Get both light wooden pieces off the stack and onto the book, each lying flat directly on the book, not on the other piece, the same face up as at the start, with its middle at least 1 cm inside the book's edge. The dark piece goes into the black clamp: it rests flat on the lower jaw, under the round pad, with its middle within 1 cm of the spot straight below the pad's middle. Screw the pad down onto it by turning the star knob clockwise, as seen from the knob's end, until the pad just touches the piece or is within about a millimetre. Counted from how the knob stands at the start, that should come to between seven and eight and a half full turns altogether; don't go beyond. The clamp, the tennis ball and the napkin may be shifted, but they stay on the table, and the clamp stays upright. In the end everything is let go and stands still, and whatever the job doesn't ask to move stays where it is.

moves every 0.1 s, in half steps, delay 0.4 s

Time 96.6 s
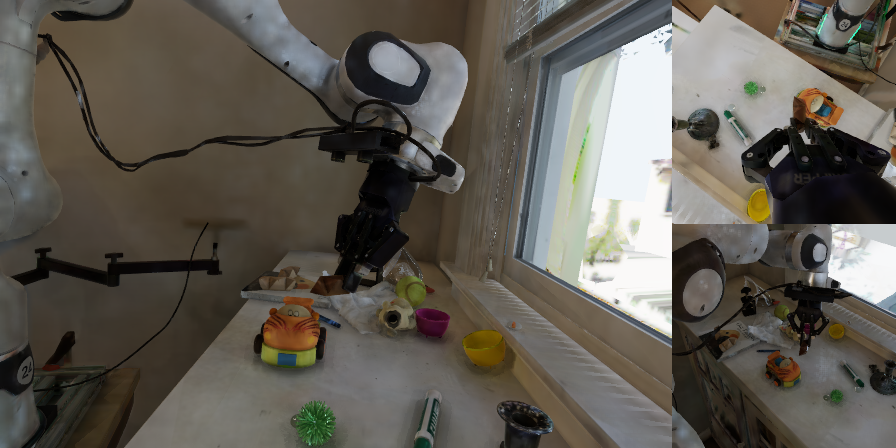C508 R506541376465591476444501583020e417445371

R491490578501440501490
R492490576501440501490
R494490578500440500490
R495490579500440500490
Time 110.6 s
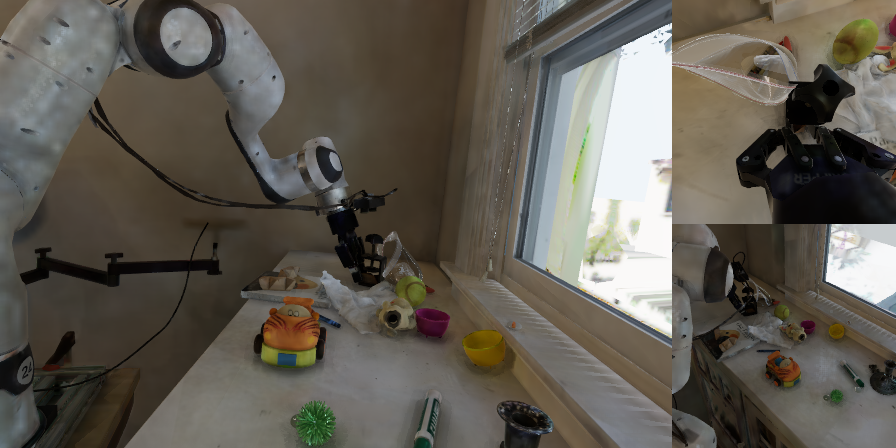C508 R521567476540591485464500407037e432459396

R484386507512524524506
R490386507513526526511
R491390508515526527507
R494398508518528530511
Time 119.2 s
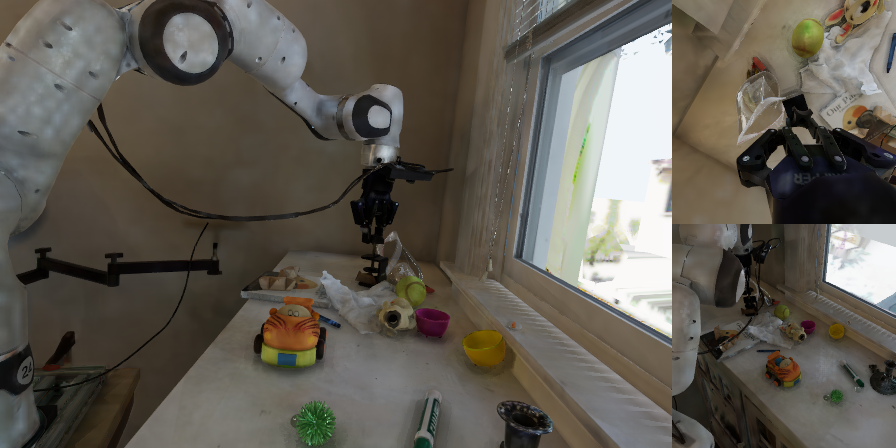C508 R525543475501600500422501438035e438462393

hold
hold
hold
hold
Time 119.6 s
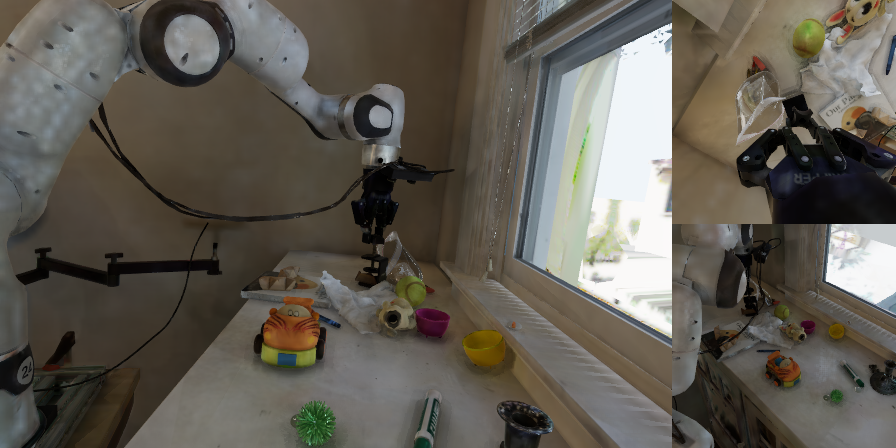C508 R525543475500600500423500437035e438462392

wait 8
R501502499499500499510
R501502499499500499510
R500502500500502500509
R496494504
R496484507
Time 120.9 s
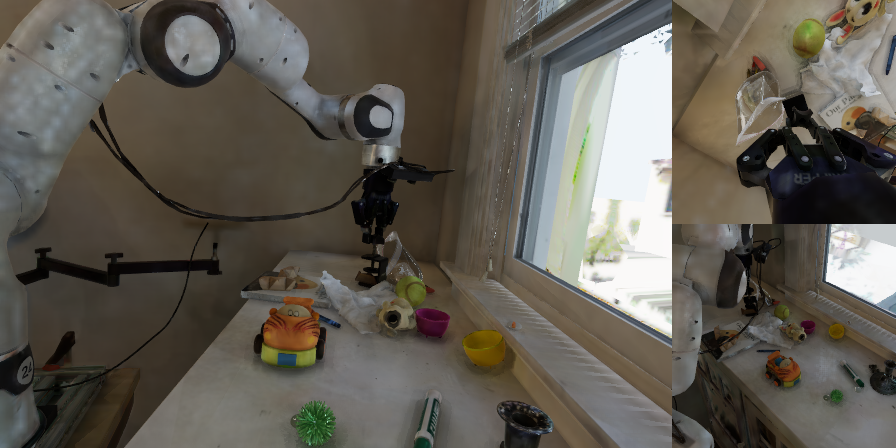C508 R525543475500600500423500437036e438462393

R497482508
R494482508
R493486507
R494490506
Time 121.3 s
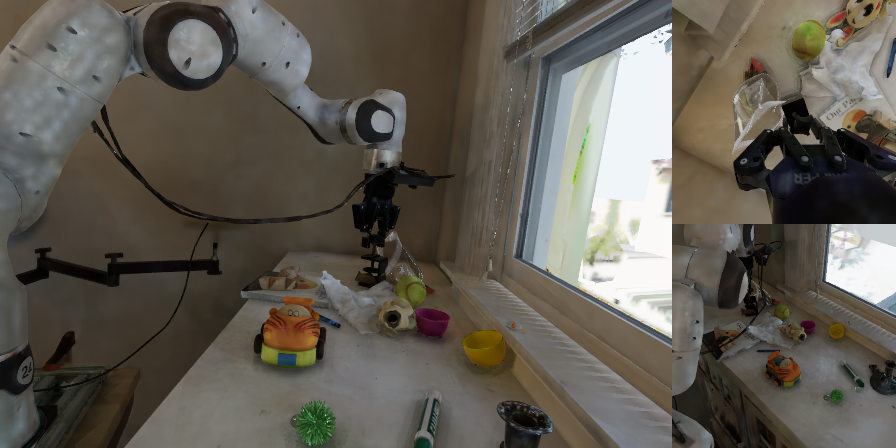C508 R526546473499600499423498437046e439463393

R493496504
R497502500501496501500
R499504496500490500500
R500506494500484500500
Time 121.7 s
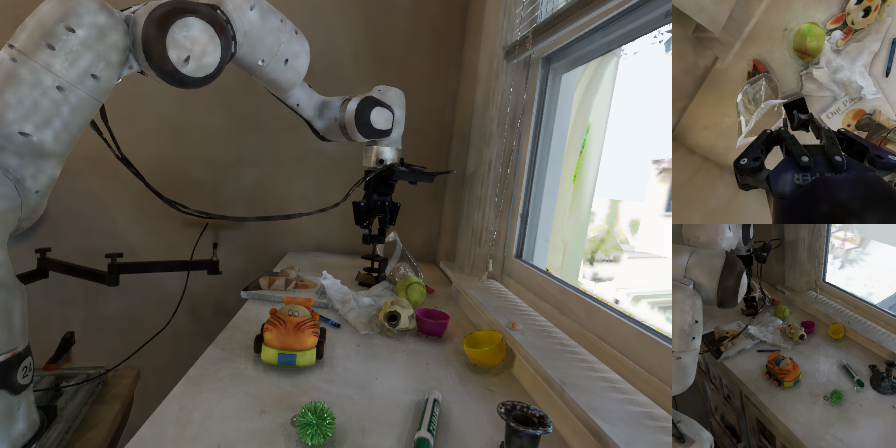C508 R526544474500600499423500437046e438463393

R502506493500480500500
R502506493500482500487
R502506493500486500487
R502506493500490500490
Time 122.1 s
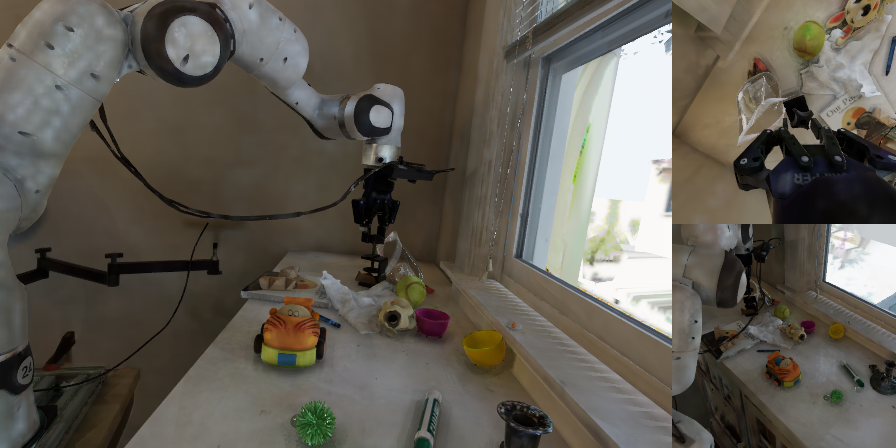C508 R525543475500600500423500436046e438462393

R502506493500492500500
R502506493500492500500
R502506493500494500500
R502506493
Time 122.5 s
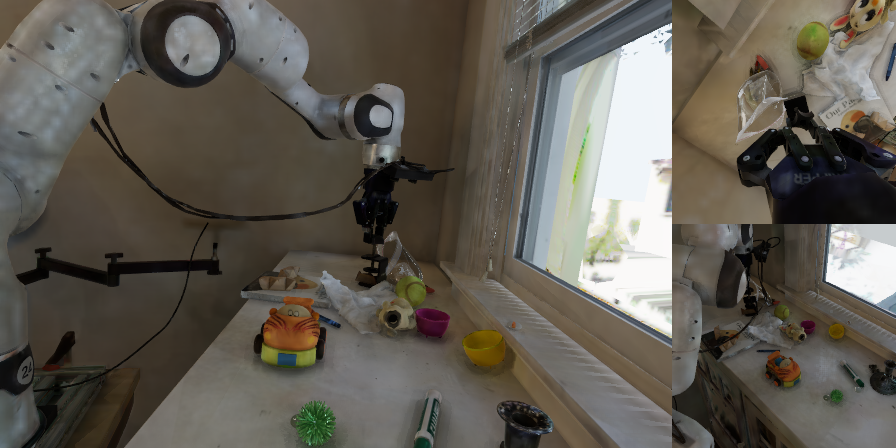C508 R525543475500600500426500433034e438462393

R503506494
R503506494
R503506494
R502506496
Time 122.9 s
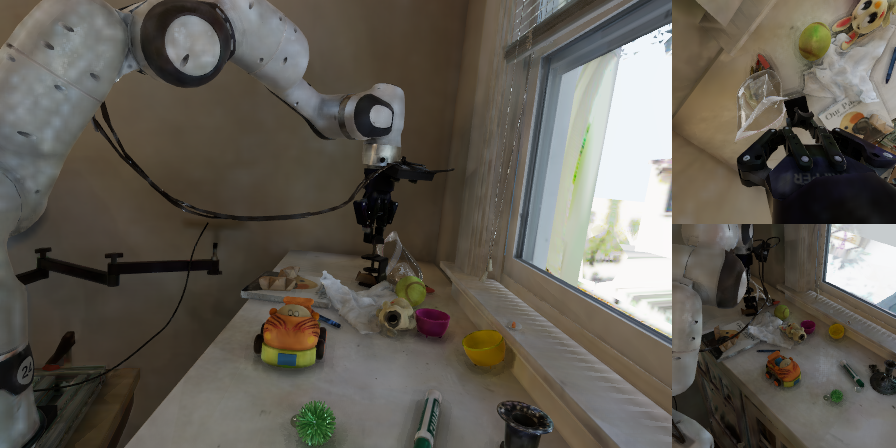C508 R525543474500600500428500431034e438462392

R500506494
R500504494
R502504496
R502504496
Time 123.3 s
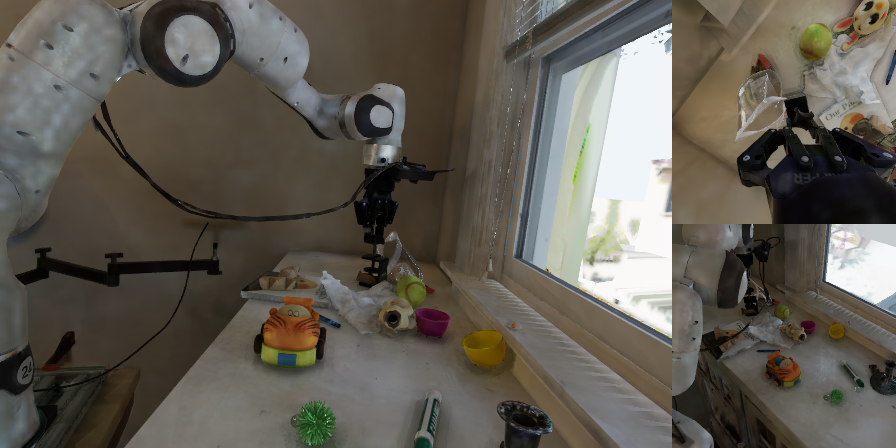C508 R526543474500600500429501430034e438462392

R502504496
R500504497
R500504497
R500504497
R500504497
R500504497
R500504497
R500504497
R500506497499512501466
R500508497499524501466
R500510497499540501466
R500512497499550501490
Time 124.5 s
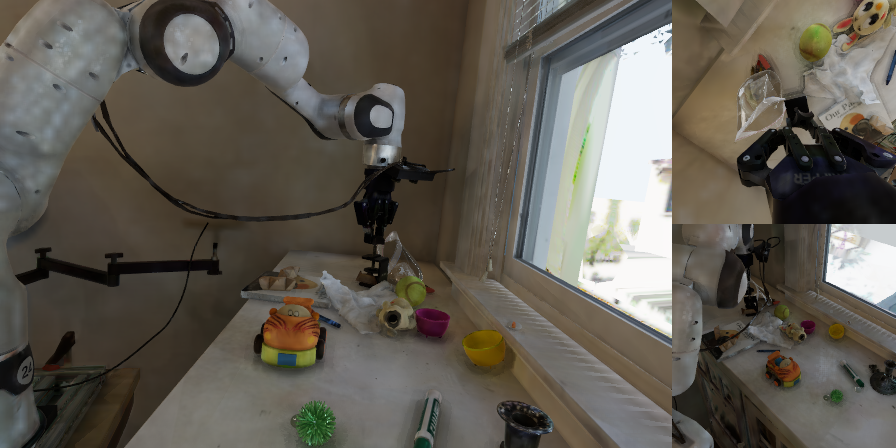C508 R526543474501600501428501430034e438462392

R499512499499584501490
R497512500499612501490
R493512504500634503490
R490512510501642501490
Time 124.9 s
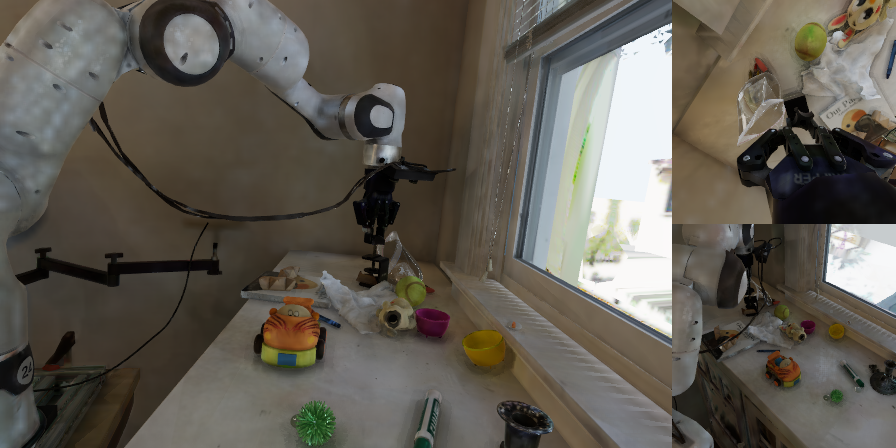C508 R526543474501600500422501437034e438462392

R488512514501646501490
R485512517501648501490
R483512519503648503490
R480514519503648503490
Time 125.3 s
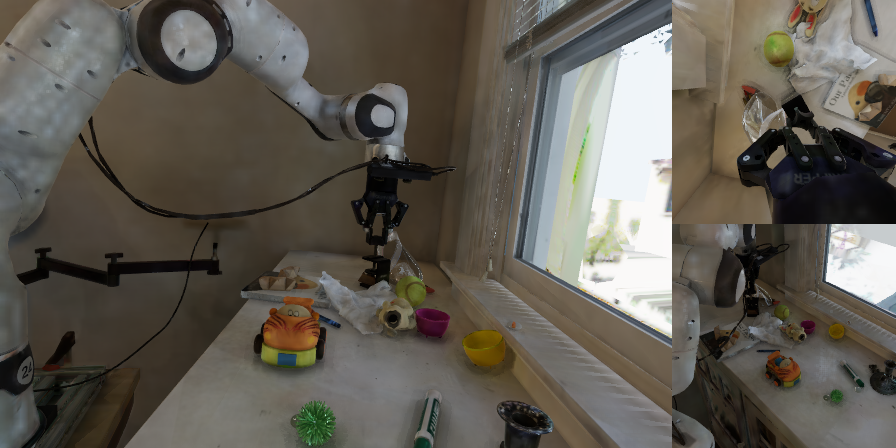C508 R527543472501600499401501485034e437462393

R477512519503648503490
R475512523504648504490
R474512528504648504490
R474514530504648504490
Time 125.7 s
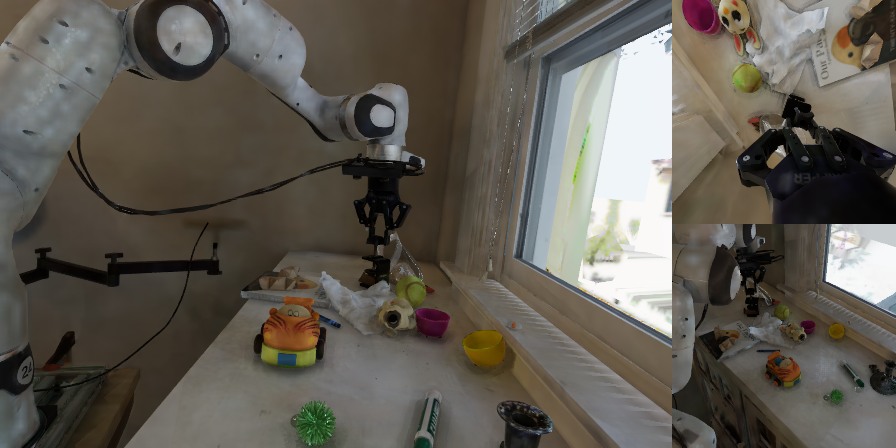C508 R529543471502600499416502555034e436461395

R472512535504648504490
R472512537504648504490
R471512539504648504490
R471512539504648504490
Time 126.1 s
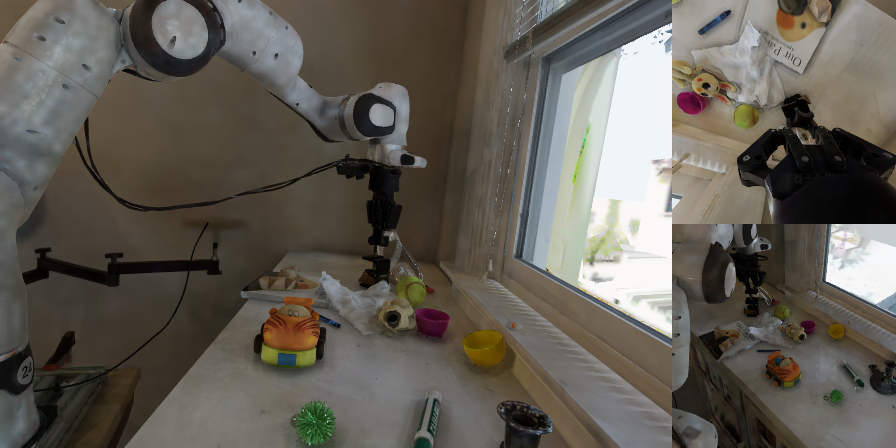C508 R529543469502600498475502597034e434461396

R472512540504648504490
R475512540506648503490
R476512542506646503490
R478512540504646502490
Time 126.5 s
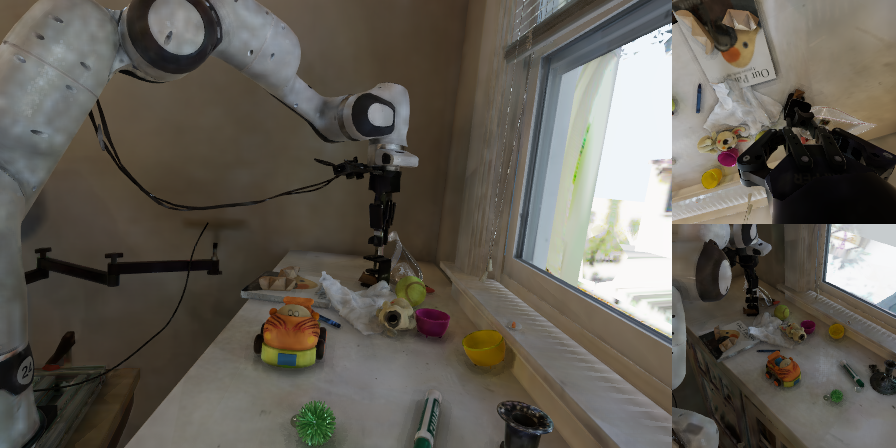C508 R529543469501600498547501588034e432460398

R481512538504624502490
R482512536504602502490
R484512535503566503490
R486512532503538503490
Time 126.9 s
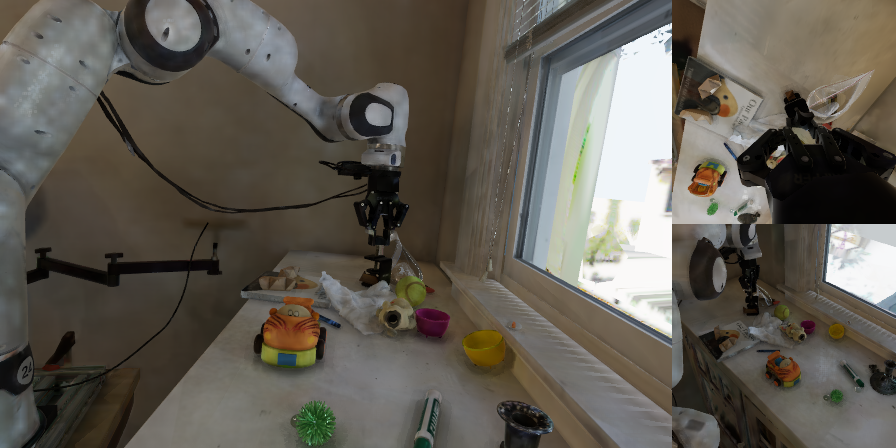C508 R528543469501600499594500533034e431460399

R486512532501520501490
R488512531501510501490
R488512531501506501490
R488512531
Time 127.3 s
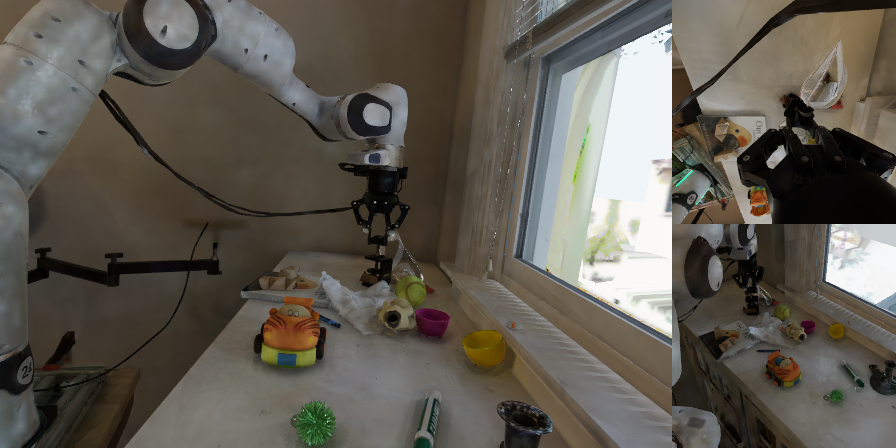C508 R527543470501600499599499487034e430460401

R488512531
R488512531
R488512531
R488512531
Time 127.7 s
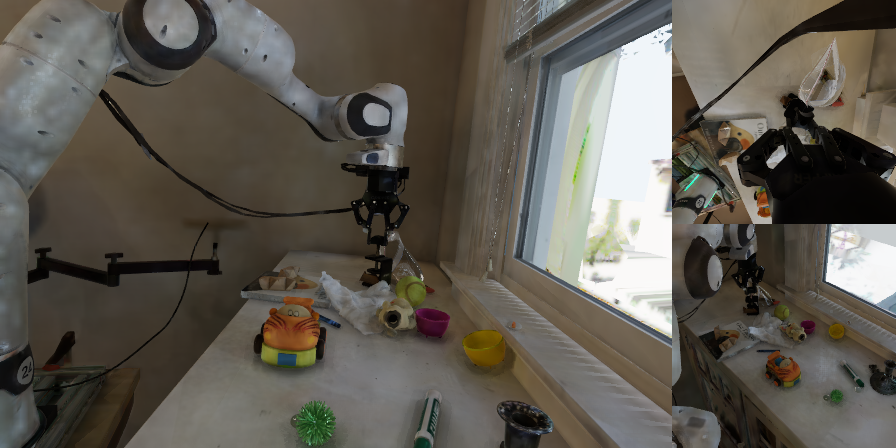C508 R527543470501600499598499482034e430460401

R488512531
R488512531
R488512531
R488510531501504501531
R488508531501504501531
R491492522501504501531
R497472520503504500522
R495448524504504502513
R492434530
R486434535504486502500
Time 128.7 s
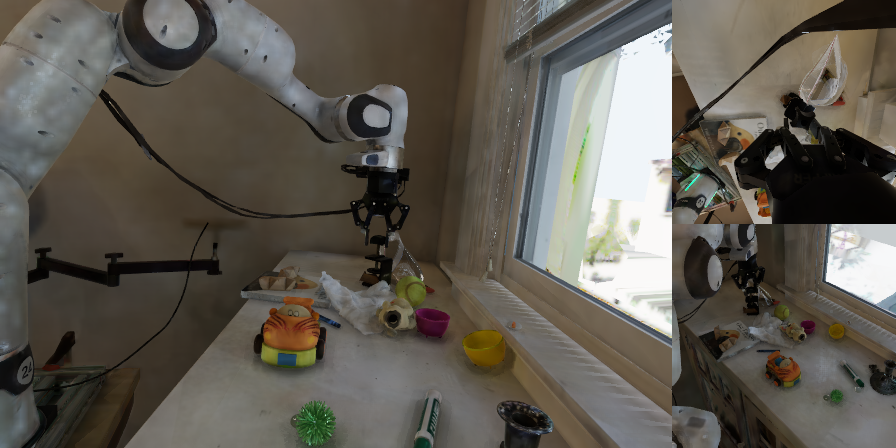C508 R527545469500600499598500482047e430460401

R483440538504468502500
R482454536503428503500
R482466534501394504500
R484472532501370504500
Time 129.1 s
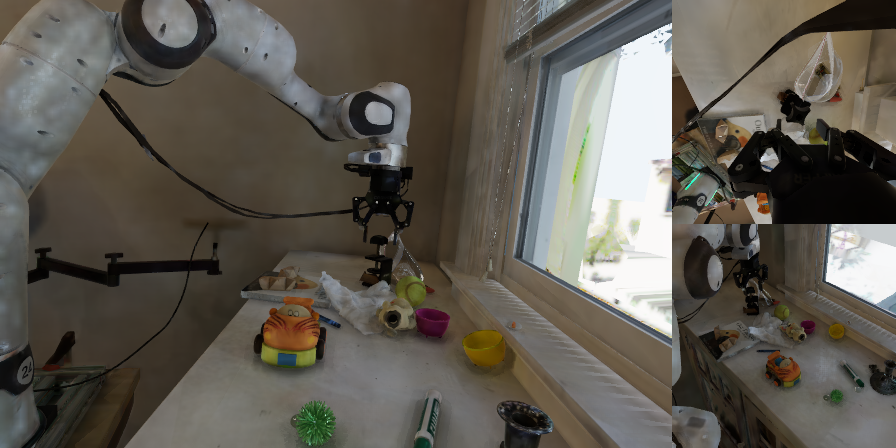C508 R528542467501600498598499481065e430460400

R485474528500360503500
R488474528500356503500
R488472528501354501500
R488472528501354501500
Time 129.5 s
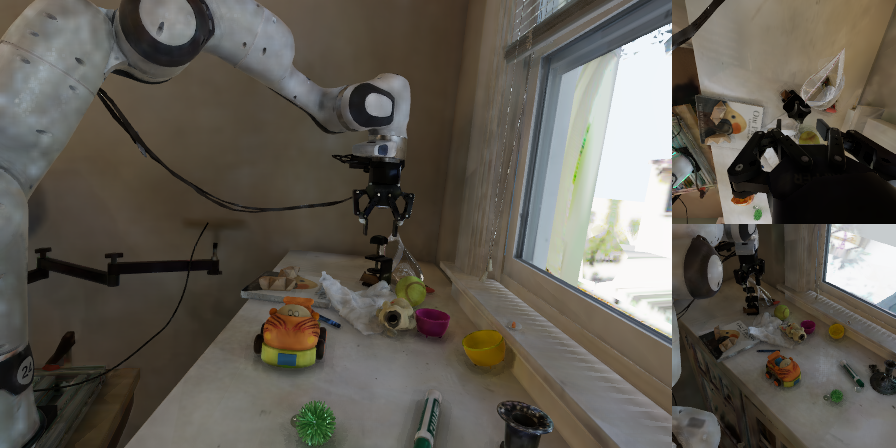C508 R528539468501600500599499515065e430459399

R491472528501354501500
R492472527501354501500
R492472527503354500500
R495474527503354500500
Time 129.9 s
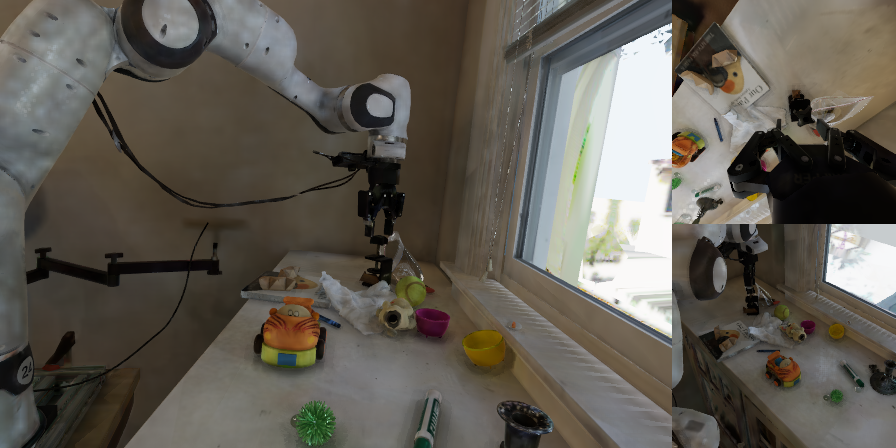C508 R527539468499600499565501576065e431459398

R495474527501354499500
R497476525501352499500
R497476525501352499500
R498478527503354500500
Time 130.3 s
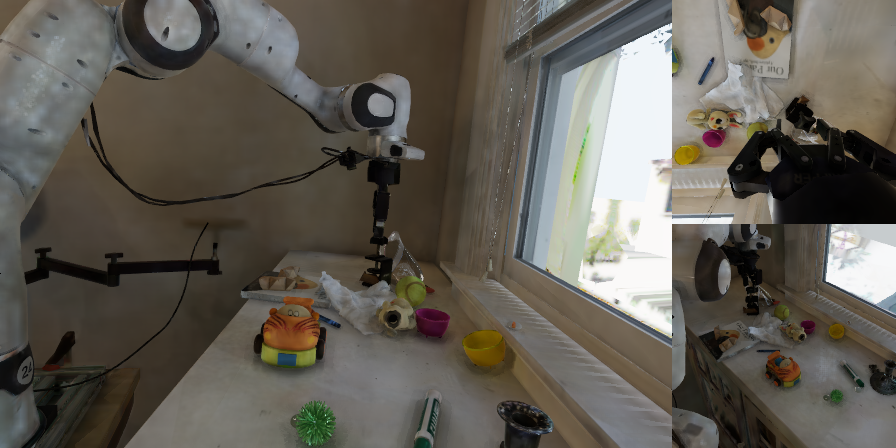C508 R527539468499600499497501600065e432459396

R499480525503354500500
R498482524503354500500
R498482524501354501500
R498484524501354501500
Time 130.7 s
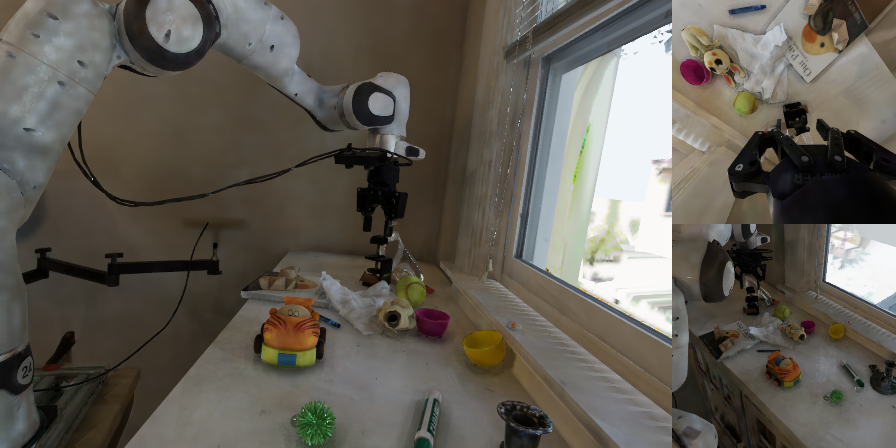C508 R527538468499600499430501572065e433459395

R499482523501354501500
R499482523501356501500
R501480521501356501500
R501480521501356501500
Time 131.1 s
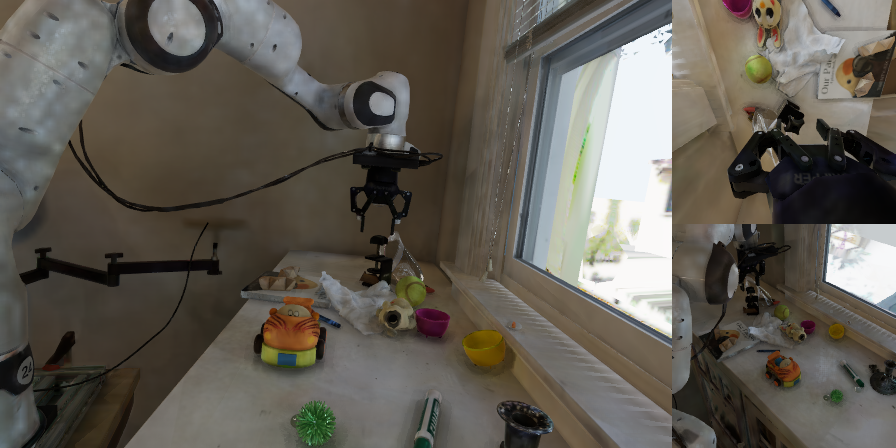C508 R527538469500600499400500506065e434459393

R501480521501356501500
R502486523503382503500
R502494523503408503500
R502504523504440502500
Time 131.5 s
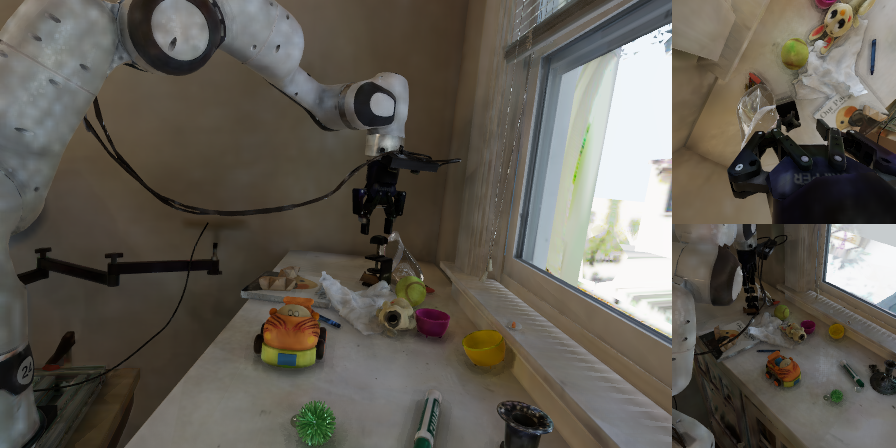C508 R526538469500600498422499438065e435460392

R501508521504462502500
R501508521503476500500
R504506521504484499500
R504508521504490499500
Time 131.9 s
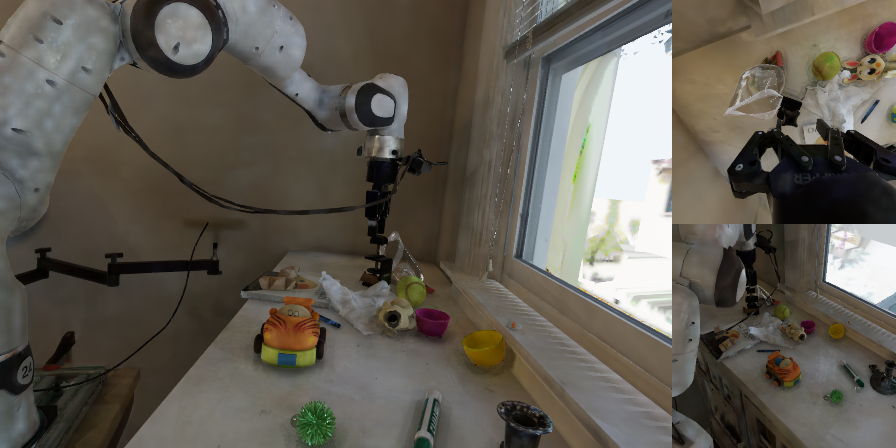C508 R526539469500600498469499405065e437460390

R502512520503494500500
R502514520
R504508521
R505496520
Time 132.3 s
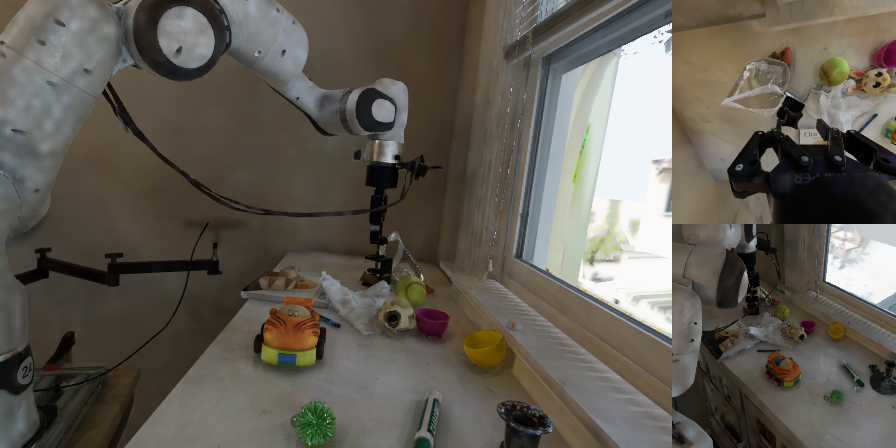C508 R526541469500600499481499402065e438461390

R507488521
R507484521
R507482521
R507482521
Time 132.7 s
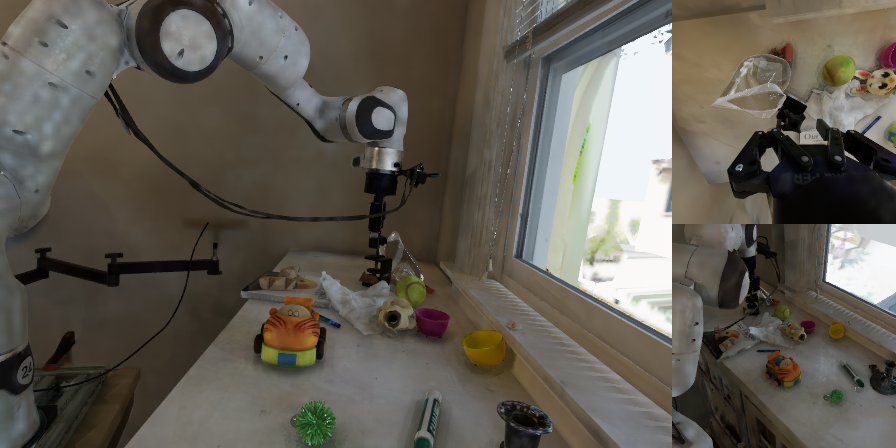C508 R526545469499600498483498402065e438461390

R505482520
R507486516
R505490511
R504496504
hold
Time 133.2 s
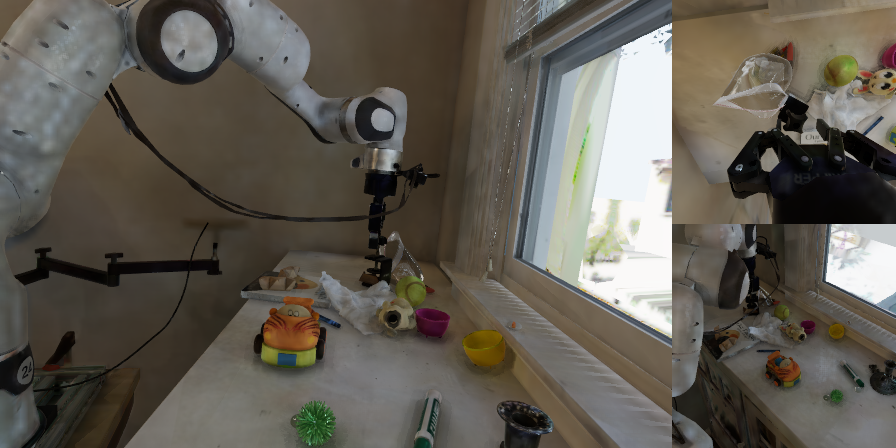C508 R526545470500600499483499401065e438462390

R500504500
R499504501
hold
hold
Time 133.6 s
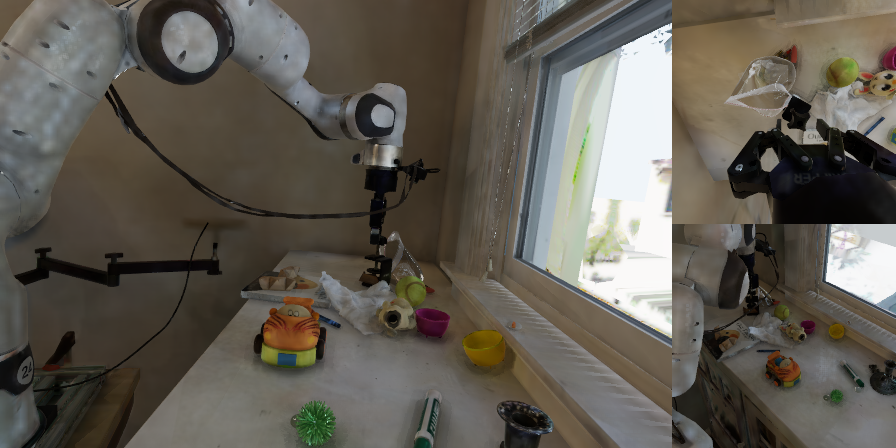C508 R526543472501600500483500401065e438462391

R497498497
R497498497
hold
hold
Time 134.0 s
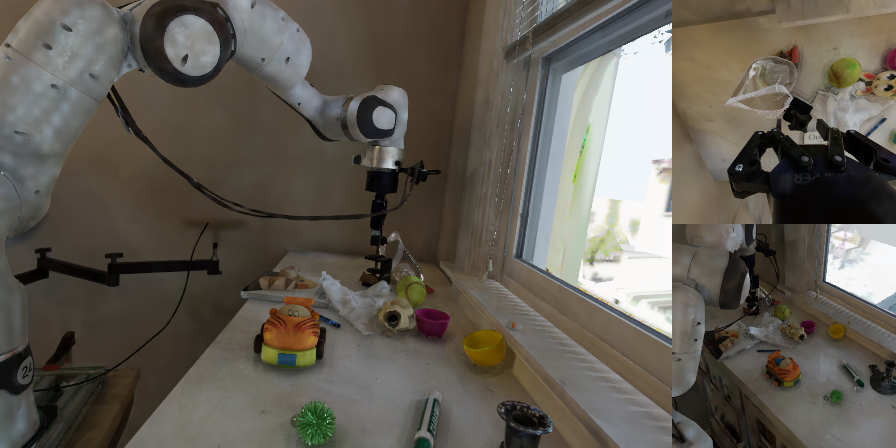C508 R527544472500600500483500401065e439462391

hold
R500498500500508500496
R501498499500518500500
R504498499500526500492
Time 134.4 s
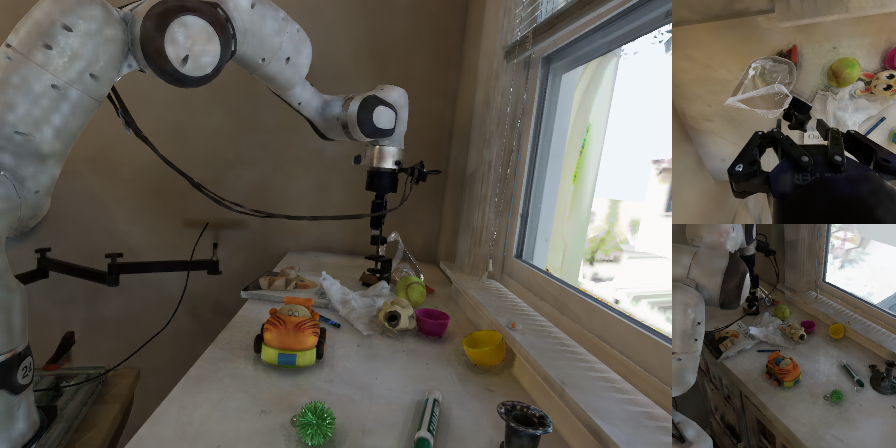C508 R527544472500600500483500401065e439462391

R506500497500532500495
R507500496500534500492
R507502499500536500500
R506502500500526500500
R501502501501518501500
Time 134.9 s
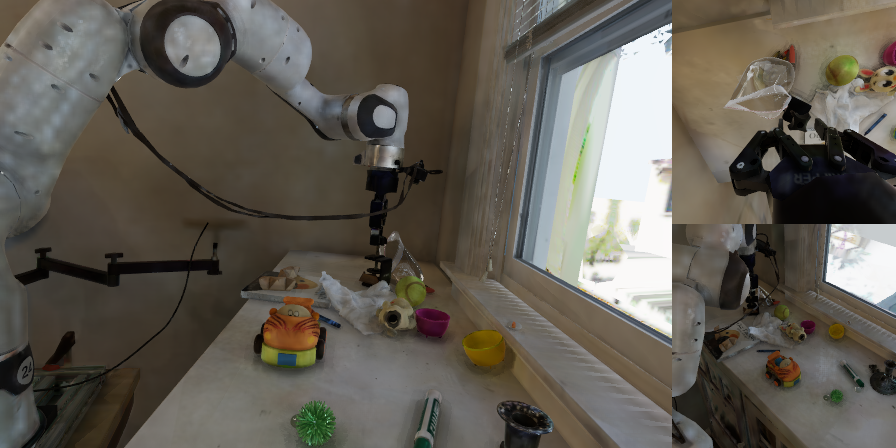C508 R527543472500600500478500403057e439462391

R500502503501512501500
R500502503501510501500
R500502503501508501500
R500502503501508501500
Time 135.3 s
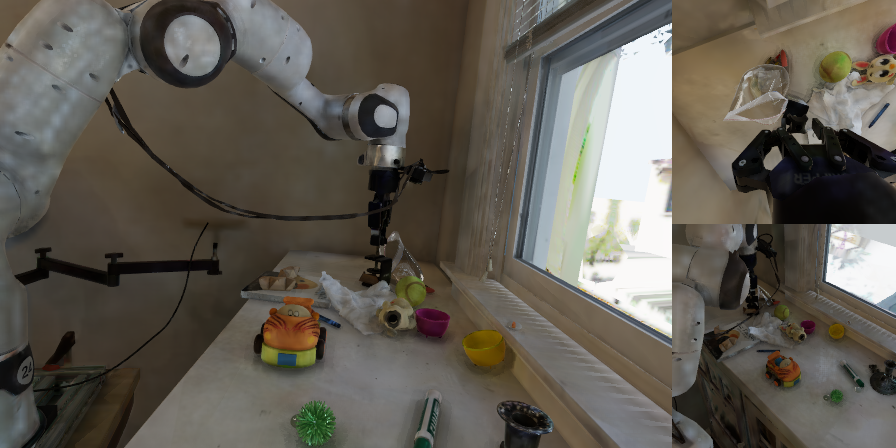C508 R528543471501600499466500406051e439462391

R498502504501506501500
R498502504
R498502504
hold
